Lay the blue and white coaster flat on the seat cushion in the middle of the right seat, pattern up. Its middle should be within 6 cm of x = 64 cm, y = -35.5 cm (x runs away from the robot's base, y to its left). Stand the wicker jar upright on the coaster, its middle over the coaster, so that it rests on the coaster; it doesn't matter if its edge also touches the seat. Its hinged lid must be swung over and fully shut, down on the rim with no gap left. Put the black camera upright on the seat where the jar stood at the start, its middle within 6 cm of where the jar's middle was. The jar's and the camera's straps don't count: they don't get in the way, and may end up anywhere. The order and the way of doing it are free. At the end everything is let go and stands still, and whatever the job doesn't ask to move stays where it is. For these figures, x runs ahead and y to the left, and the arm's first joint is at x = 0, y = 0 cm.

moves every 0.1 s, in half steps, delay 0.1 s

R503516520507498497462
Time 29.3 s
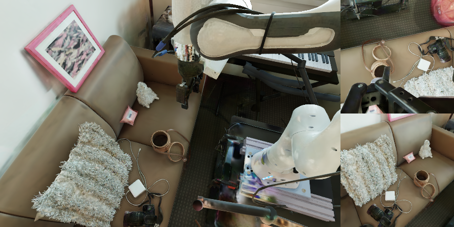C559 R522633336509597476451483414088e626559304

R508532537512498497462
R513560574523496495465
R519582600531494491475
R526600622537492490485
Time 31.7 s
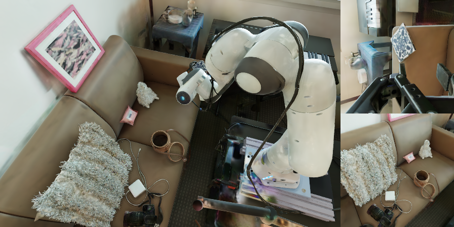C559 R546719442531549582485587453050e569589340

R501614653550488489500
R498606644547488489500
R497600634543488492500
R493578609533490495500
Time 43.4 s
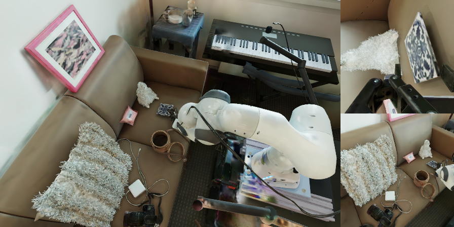C559 R502791423448539576522592468062e546655334

R532436449494506498490
R522394462486512492490
R511352471486518485493e483326468
R509326474488524479500e492306463
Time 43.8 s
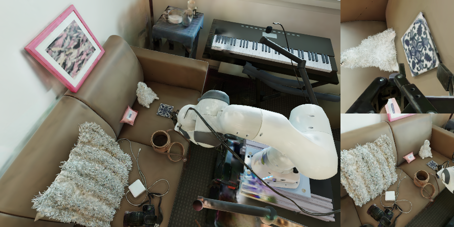C559 R506787418450542576523591465051e543649330

R500338438490528473500
R494366399491530469500
R487414360481530472500
R483452342473528476500
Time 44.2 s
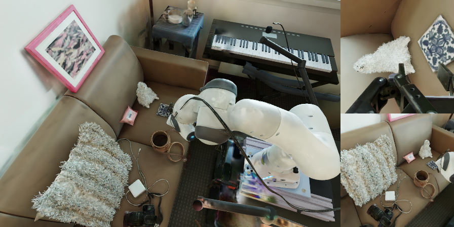C559 R502766412468551580525586455052e542627323

R485474346458524482500
R487484360449524488500e530416519
R490486380441522492500e538420550
R492482395437520494500
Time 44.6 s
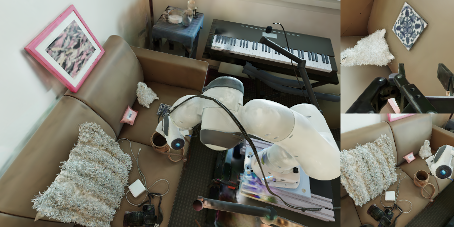C559 R496764388483568571522573435052e543616317

R493480404435518495500
R492480405434516497500
R491482400434512497500
R493482394432510495500
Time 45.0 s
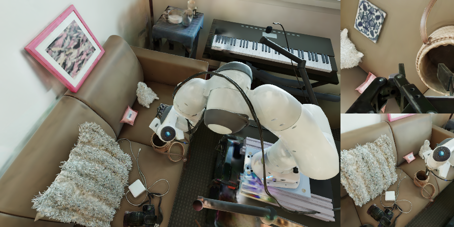C559 R491764373490588546511547412052e548610327

R492482388436510493500
R491482385439510493500
R500482404453506491500
R506486420465502490500
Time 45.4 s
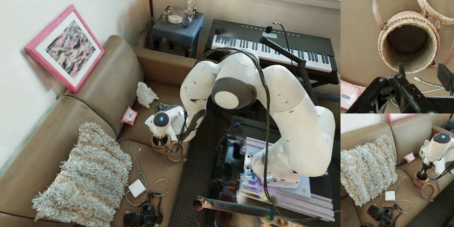C559 R486763358492599515502515401052e556607342

R513492448480496490500
R517500466490494490500
R520502480496492492500
R519502484497492493500
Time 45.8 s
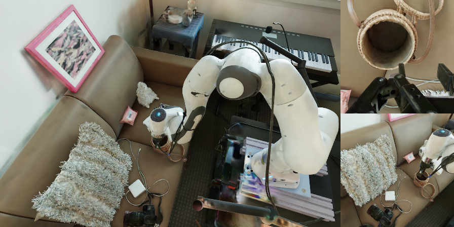C559 R485761351493600505499505400052e560607348

R518500488497492493500
R517498490497492493500
R516496492499494494500
R511496495
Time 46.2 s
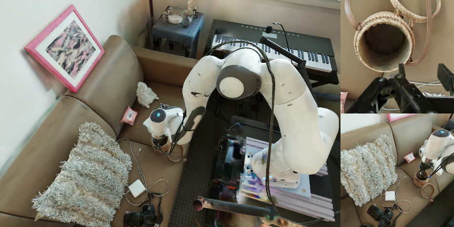C559 R486762350495600504501504400052e560608348

R508496499
R504496501
R502494501
R500494503
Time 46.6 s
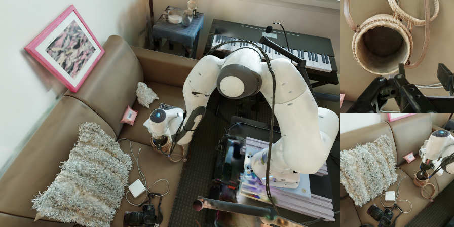C559 R487762349496600503503503400052e560607349

R500494503
R500494503
R502496501
hold
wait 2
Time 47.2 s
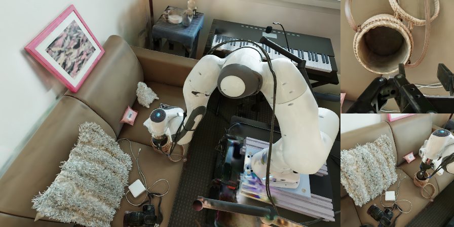C559 R487761350496600503503504400052e560607348

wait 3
R498522503503502500500
R498546506504504498500
R496582509507506497500
R489612509510508497500
R480624508510506500500
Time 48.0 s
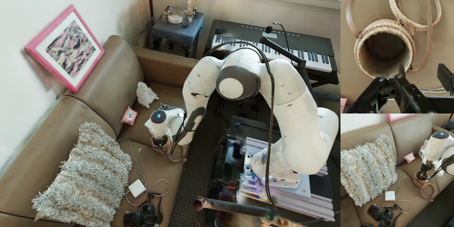C559 R490765351499600505501505400052e559609348

R471624506508506503500
R470614508506504505500
R470604511505502506500e463600486
R472590512503500507500
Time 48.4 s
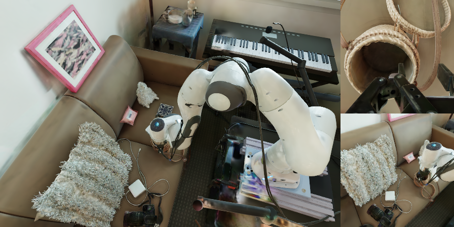C559 R490779351502600508499508400052e553620345

R473582510503500507500
R474562506503500507500
R475544504503500507500
R477532501503498507460
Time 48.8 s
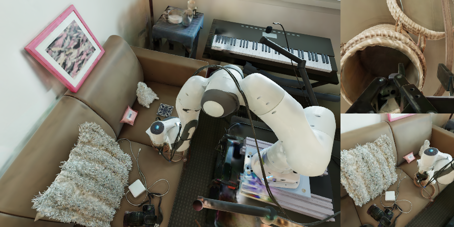C559 R489787352502600509498509400052e551627345

R480524500501498506460
R483522500501500506460
R484522501501500506461
R488522499501500506471
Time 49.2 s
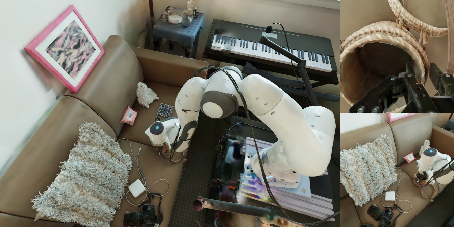C559 R488788353500600509498509400024e550629345

R493518500500500503481
R498512503502500501486e496510495
R498512503502500501486
R499512502502500501486
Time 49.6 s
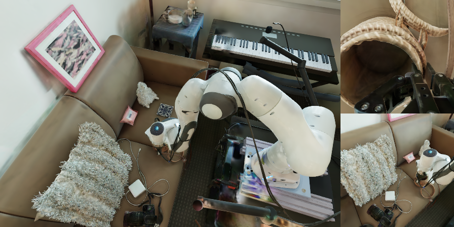C559 R487788352499600509499509400014e550630344

R499510502
R499490502
R500470503
R501444508
R502418514497502500490
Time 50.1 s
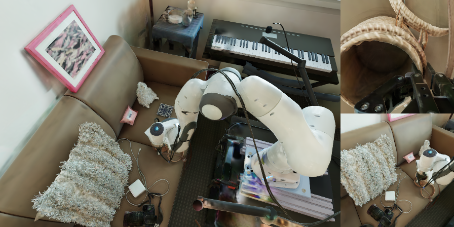C559 R486788352499600510499510400014e550629344

R511406540493502500490
R523400564488500496490
R535410582485498494490
R542420589483498493490
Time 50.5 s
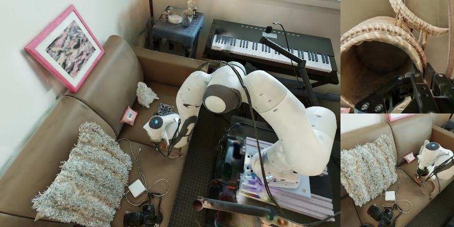C559 R484780359497600508497508400014e554624349

R539438570485498494490
R533450543485496494490
R523462512489496495490
R514468491492496494490
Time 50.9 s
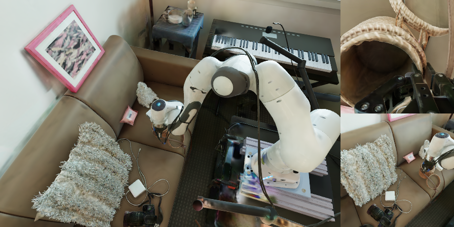C559 R488774373498600503497503400014e562621359

R510472483495496494490
R511474481495496494490
R512474487496496495490
R513476489496496495490
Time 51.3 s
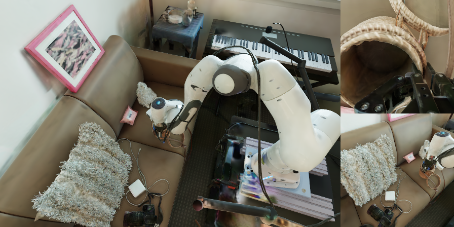C559 R488773372498600501497501400014e563621360

R512476494
R511480495
R508486499
R507492500
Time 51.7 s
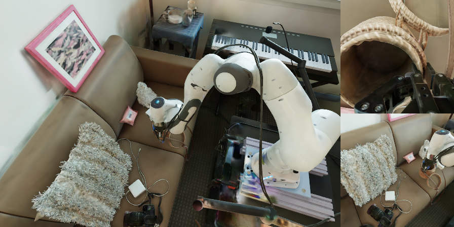C559 R489771371500600500498500400014e564619359

hold
hold
R497504500
R494504501
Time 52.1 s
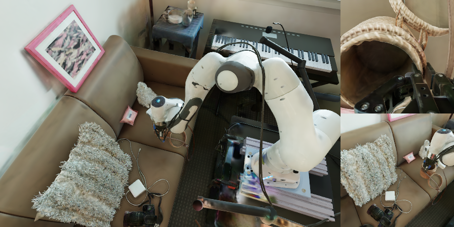C559 R490770371501600500499500400014e565617360

R493504500
R493504500
R494504501
R494504501
R496504502
R496504502
R501504526500492500490
R507504552499484502490
R519504593497472500490
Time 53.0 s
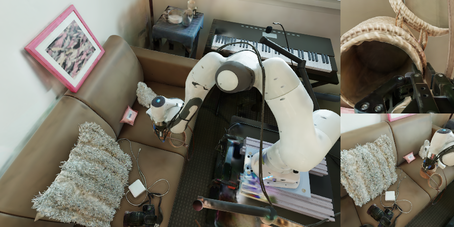C559 R490769372501600500501500400014e566618360

R527506623496464499490
R532506644496458499490
R531508653494456501490
R529510651494452501490
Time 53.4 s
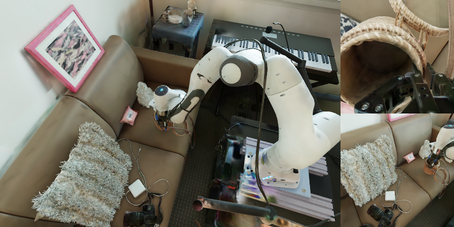C559 R495768390502600499519499402014e572620367

R526512649493452500490
R520514640493454500490
R516516632494456501490
R504530597494466501490
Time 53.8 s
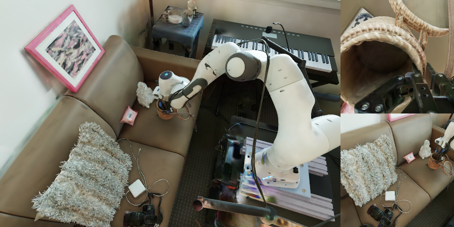C559 R502767413503600497542496409014e581626374

R498542565496478502490e494572505
R491554533497488500490e482568497
R488560513497492500490
R491558509
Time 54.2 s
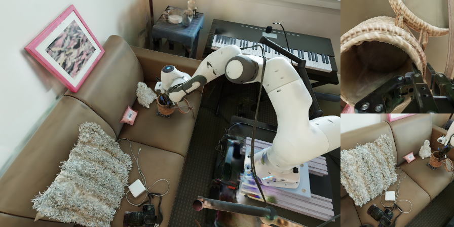C559 R504771423502600495552495415014e583634377

R491556509
R495540511
R496528512
R496516512504500498534
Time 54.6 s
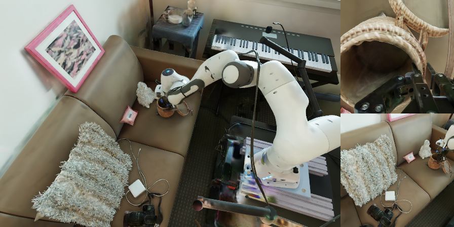C559 R503777422502600494554494416014e581640376

R496510512504500498534
R497512510504500498534
R500514507504500498524
R500514503502500497515
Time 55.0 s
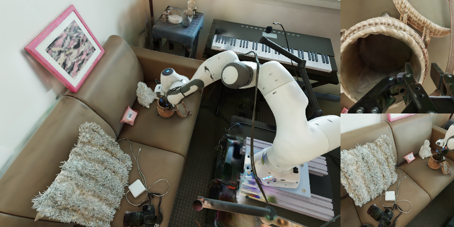C559 R503777424502600495554495416042e581641376

R500512500501500498506
R500508500
hold
hold
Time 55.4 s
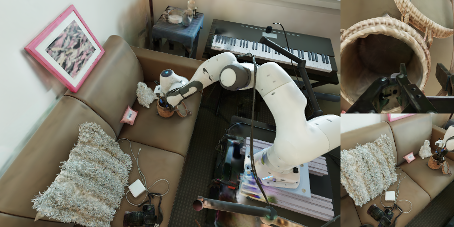C559 R502779423503600496554495416048e579642375

hold
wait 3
R501474498
R501450498
R505424489505496496500
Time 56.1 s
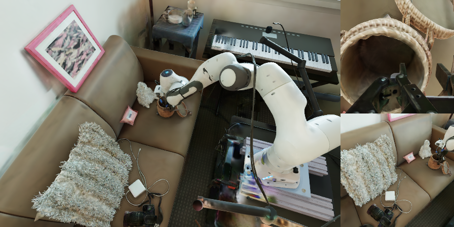C559 R502779424503600496554495416048e579641375

R512404477510492493500
R526422450523480485460
R540446430536468477460
R551474416547462472460
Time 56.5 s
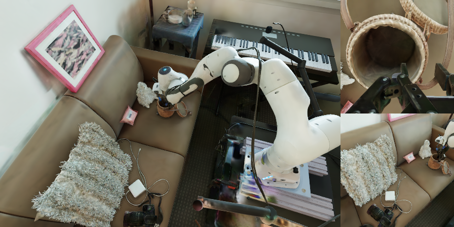C559 R501770423505600502559499419040e578633374

R554488408553458471465
R551496419554458473475
R548498433553458474485
R542508456552458476495
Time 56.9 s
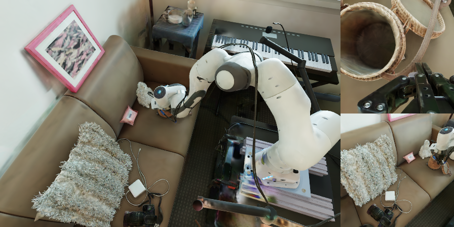C559 R506771412517594530575507435003e567624364

R537520472551458477500
R531536488551458477500e422528410
R528550498549458476500e425556412
R522564504550456475500
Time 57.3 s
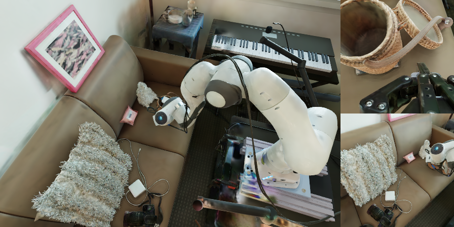C559 R511776409519577561590511458000e554626349

R515574506552456476500
R509580509552456476500
R503582510551454477500
R500574510543460482500
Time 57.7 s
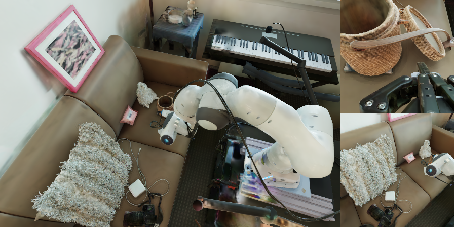C559 R514783409515559580597505478000e546636338

R499564509534466487500
R494544508521478495500
R494528508510488500500
R494514508503494502500
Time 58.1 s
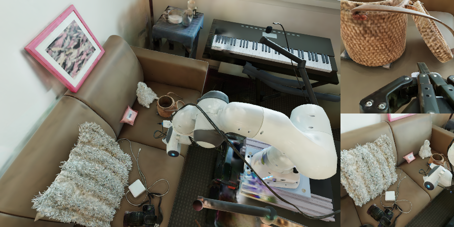C559 R515791409506543590600499494000e543650330

R495508506
R499508502
R504512498
R508512496
